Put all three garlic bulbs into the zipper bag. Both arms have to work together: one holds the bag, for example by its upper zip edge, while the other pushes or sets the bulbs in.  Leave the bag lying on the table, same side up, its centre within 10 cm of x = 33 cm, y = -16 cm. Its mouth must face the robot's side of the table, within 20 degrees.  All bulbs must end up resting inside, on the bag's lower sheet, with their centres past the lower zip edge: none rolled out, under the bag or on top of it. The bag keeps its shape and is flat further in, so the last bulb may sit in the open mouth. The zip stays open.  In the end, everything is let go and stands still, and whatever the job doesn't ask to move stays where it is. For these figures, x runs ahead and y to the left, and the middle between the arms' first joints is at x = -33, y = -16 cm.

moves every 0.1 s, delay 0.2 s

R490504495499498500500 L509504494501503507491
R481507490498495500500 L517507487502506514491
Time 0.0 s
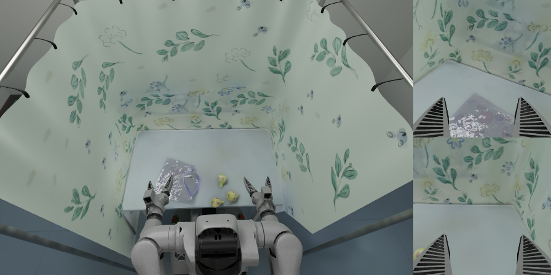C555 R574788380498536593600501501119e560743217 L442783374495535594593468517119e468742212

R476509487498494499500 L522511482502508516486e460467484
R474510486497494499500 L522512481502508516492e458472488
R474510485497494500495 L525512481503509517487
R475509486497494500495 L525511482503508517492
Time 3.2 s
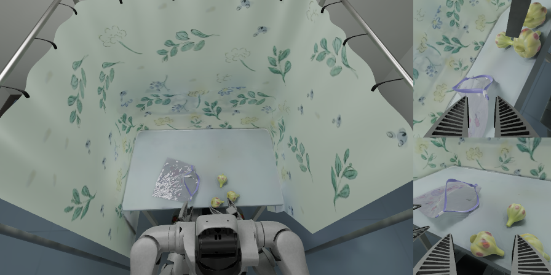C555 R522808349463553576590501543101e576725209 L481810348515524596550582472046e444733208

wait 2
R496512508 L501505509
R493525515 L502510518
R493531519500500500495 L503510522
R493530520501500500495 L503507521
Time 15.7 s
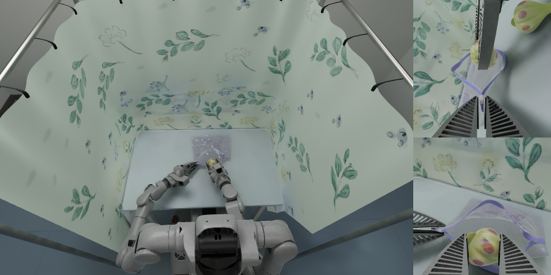C555 R512814420473544586593489535054e550779264 L491815418566528569517584449011e413772280

R498511535
R499507528e505506526
R501503520e508505517
R502503515
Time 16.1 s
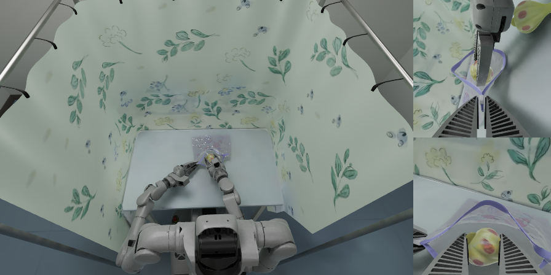C555 R510820430473543586593488535054e547781274 L491815418566528569517584449011e413772280

R501503511
R502502508
R503501504501501500514
R504500502501501500510
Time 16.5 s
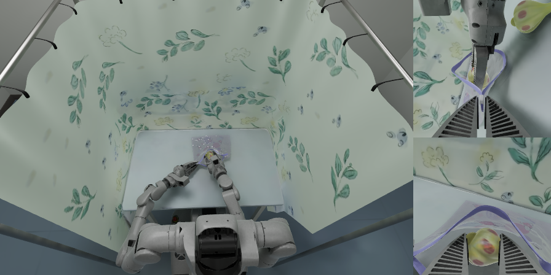C555 R509821436473543586593488535054e549782280 L491816418566528569517584449011e413772280

R504500500500501500508e507502500
R503501498e508502500
R504496487
R505490476
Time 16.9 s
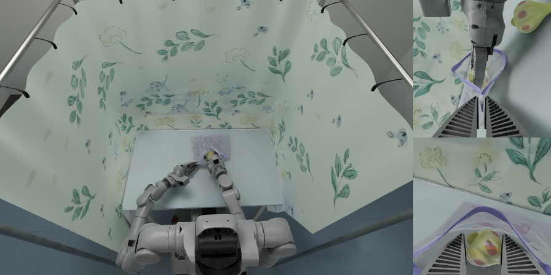C555 R510821437474542587593488534062e550783279 L491816418566528569517584449011e413772280

R506490466
R506490463
R505490464
R506491464
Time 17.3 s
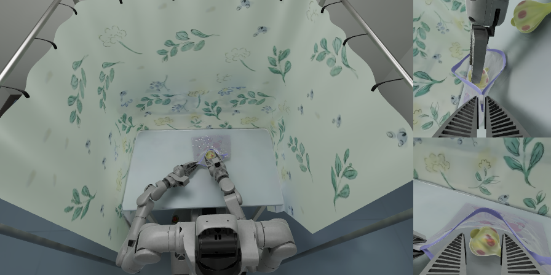C555 R511815429474541587593488534062e553782272 L491816418566528569517584449011e413772280

R507490463
R508490463
R505495475
R508501474498502501508
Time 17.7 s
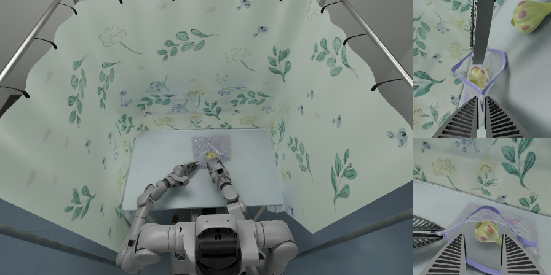C555 R514809416474541587593488533062e556780260 L491816418566528569517584449011e413772280

R512502468497504502508
R515501463497505502506
R510501475498503501500
R511503475498503501509
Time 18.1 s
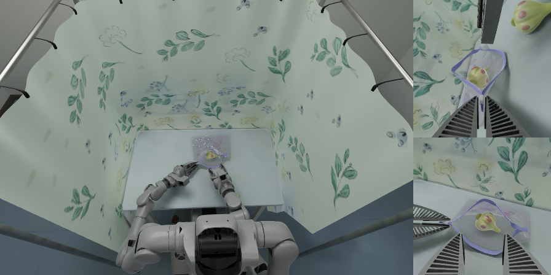C555 R518808407476543587594490531068e557776251 L491816418566528569517584449011e413772280

R515502471498505501508
R517504465497505501505
R510504475498503501500
R511503475498503501509
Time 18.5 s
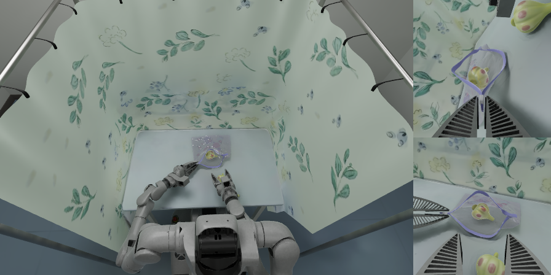C555 R524808395481545587596492525076e558768238 L491816418566528569517584449011e413772280

R515502470498505502509
R518504464497506502505
R513505475497504501500
R514504475497503501508
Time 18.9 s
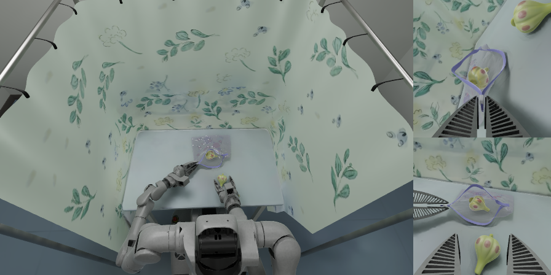C555 R529808385484547587598495520084e559758228 L491816418566528569517584449011e413772280

R517502470498505501509
R518503466497505501506
R512504475497503501500
R512503479498503501508
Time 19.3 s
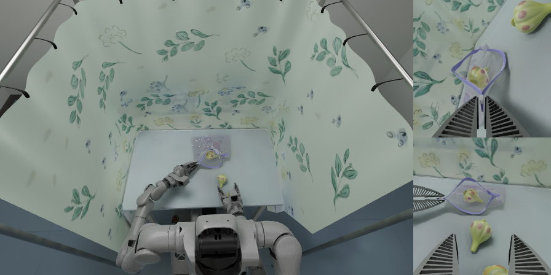C555 R535808374488549586599498514091e561746219 L491816418566528569517584449011e413772280

R511502481499503501508
R511502482499503500505
R509502485
R508502487499502500500
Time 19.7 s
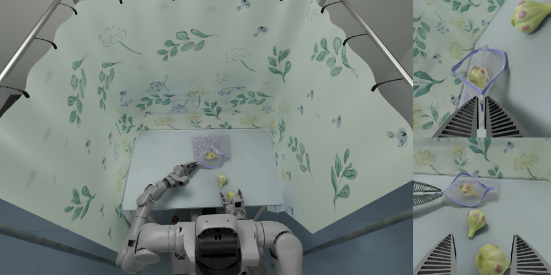C555 R539809367491551586599500511098e562736214 L491816418566528569517584449011e413772280

R506502489e496485495
R506502492499501500500e495488497
R506502493
R505501494499501500500
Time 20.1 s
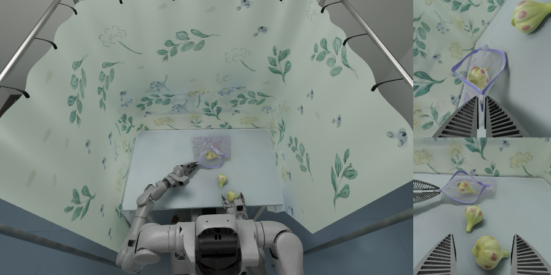C555 R541809363492552585600501508098e562730211 L491816418566528569517584449011e413772280

R504501494
R505501494499502500500
R505501495
R503500497
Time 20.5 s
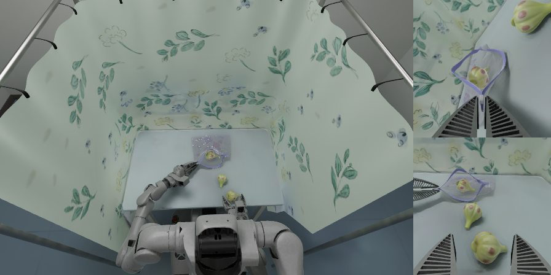C555 R542810360493553585600501507098e562727210 L491816418566528569517584449011e413772280

hold
hold
hold
R500510508
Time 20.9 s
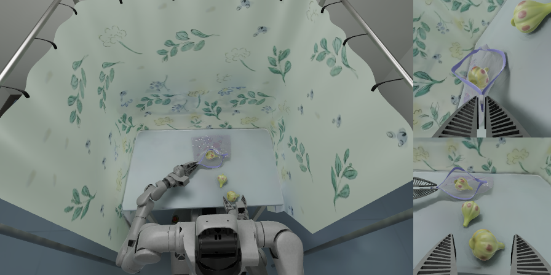C555 R543810359494553584600501507098e562726210 L491816418566528569517584449011e413772280

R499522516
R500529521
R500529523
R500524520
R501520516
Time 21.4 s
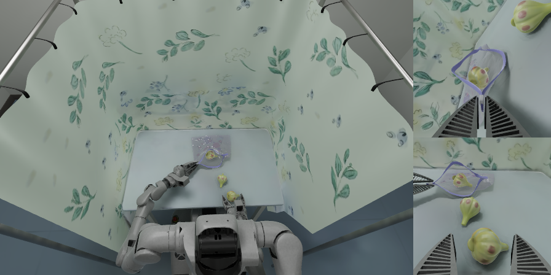C555 R542818365494553584600501506098e559736214 L491816418566528569517584449011e413772280

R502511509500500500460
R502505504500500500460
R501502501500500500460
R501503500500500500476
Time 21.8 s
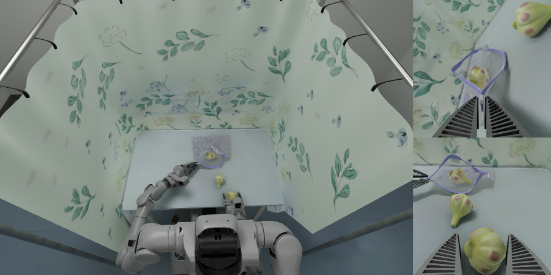C555 R542823370494553585600501506071e557744218 L491816418566528569517584449011e413772280

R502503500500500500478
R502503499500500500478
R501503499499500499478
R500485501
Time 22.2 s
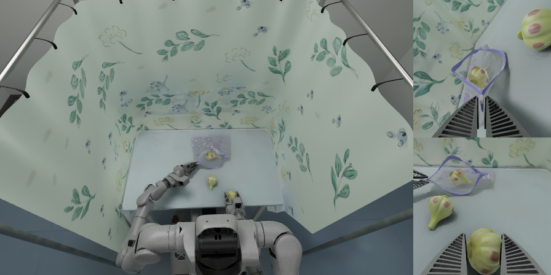C555 R542823370494552585600501506059e557744218 L491815418566528569517584449011e413772280

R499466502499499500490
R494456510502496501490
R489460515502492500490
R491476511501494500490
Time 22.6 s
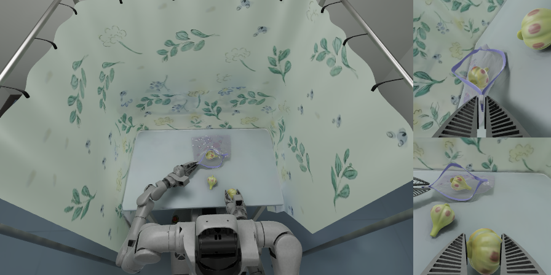C555 R542815371493553585600501507059e557743218 L491815418566528569517584449011e413772280

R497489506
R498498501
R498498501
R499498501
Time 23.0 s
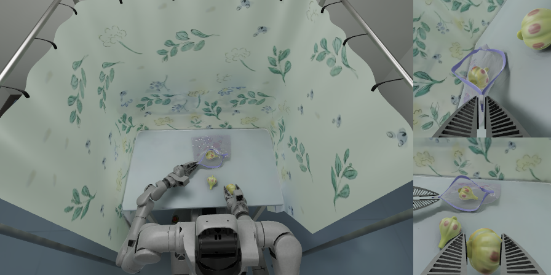C555 R539808374488552585599501513059e559746219 L491815418566528569517584449011e413772280

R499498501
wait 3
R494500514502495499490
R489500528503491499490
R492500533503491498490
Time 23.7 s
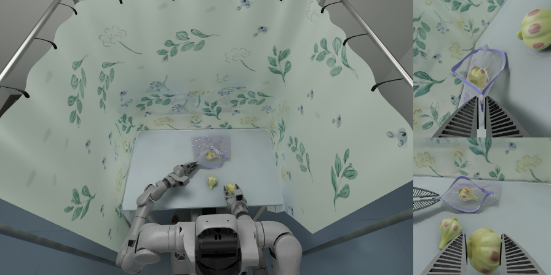C555 R538807375487551585599501515058e559748220 L491815418566528569517584449011e413772280

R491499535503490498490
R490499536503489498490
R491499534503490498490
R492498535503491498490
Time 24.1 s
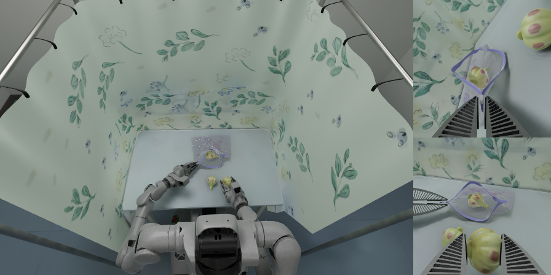C555 R533808387476549584596499529058e563762232 L491815418566528569517584449011e413772280

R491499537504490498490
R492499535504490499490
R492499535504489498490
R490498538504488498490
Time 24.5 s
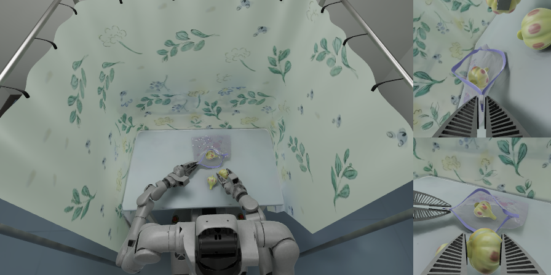C555 R528808399465547581591496542058e568775248 L491815418566528569517584449011e413772280

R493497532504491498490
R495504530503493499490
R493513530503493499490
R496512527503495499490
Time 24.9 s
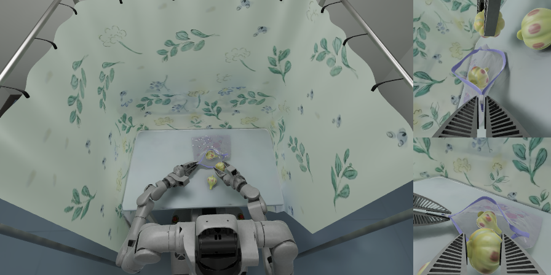C555 R523809410454544577583492555058e573782264 L491815418566528569517584449011e413772280

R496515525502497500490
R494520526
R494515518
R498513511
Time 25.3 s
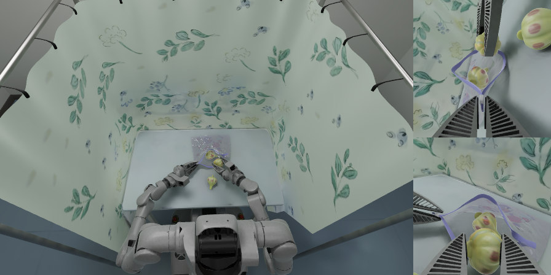C555 R521815419450543575580490559058e575785273 L491815418566528569517584449011e413772280

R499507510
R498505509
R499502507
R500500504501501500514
